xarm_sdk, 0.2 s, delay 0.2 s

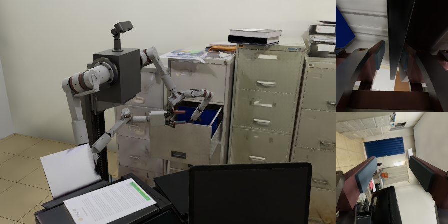R 433 -65 385, 96 28 9, -5 -14 99, 56. L 329 354 147, -54 15 -83, -1 -99 -17, 26. Camera 902 -1615 1007, -32 88 -34, 94 34 0
right.set_servo_cartesian([433.3, -65.3, 385.2, 84.9, -6.9, 107.1])
right.set_gripper_position(605)
left.set_servo_cartesian([328.7, 354.2, 147.3, -168.5, 32.1, 5.6])
left.set_gripper_position(278)

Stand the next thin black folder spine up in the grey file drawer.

right.set_servo_cartesian([433.2, -65.3, 385.1, 84.9, -6.9, 107.1])
right.set_gripper_position(613)
left.set_servo_cartesian([338.7, 346.9, 266.7, -169.0, 32.1, 5.0])
left.set_gripper_position(284)
